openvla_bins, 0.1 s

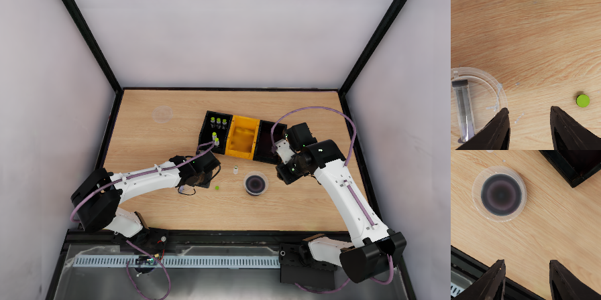R 198 78 829, -15 29 95, 84 -47 28, 35. L -95 105 963, 7 13 99, 97 22 -10, 31. Camera 968, 0 -49 -87

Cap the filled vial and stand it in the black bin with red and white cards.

128 128 128 128 128 128 97 132 130 128 121 127 131 80
